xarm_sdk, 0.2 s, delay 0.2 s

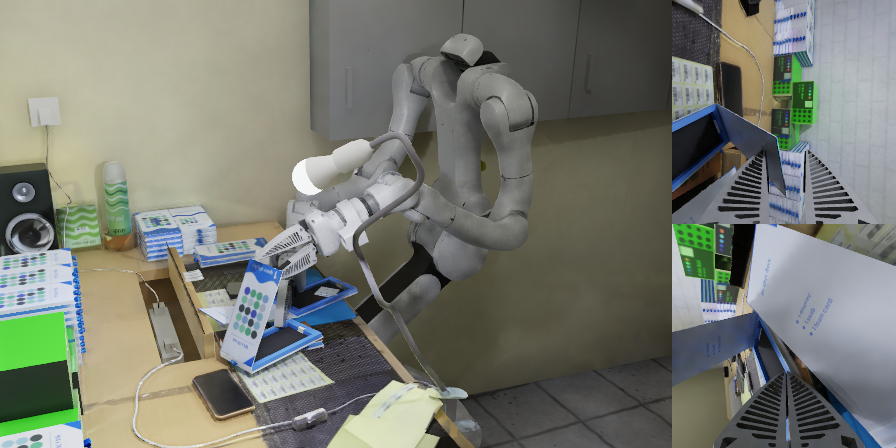R 572 235 34, 43 76 -49, -25 -43 -87, 0. L 615 318 217, 93 9 -36, 36 4 93, 48. Camera 972 1679 820, -33 -88 -34, -94 35 0
right.set_servo_cartesian([572.0, 234.7, 34.2, -119.6, 0.3, -29.4])
right.set_gripper_position(0)
left.set_servo_cartesian([615.0, 317.9, 216.9, 111.2, 0.2, 95.8])
left.set_gripper_position(342)

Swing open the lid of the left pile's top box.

right.set_servo_cartesian([572.1, 234.6, 34.2, -119.6, 0.3, -29.4])
left.set_servo_cartesian([668.6, 342.9, 236.1, 109.1, 0.2, 95.3])
left.set_gripper_position(355)
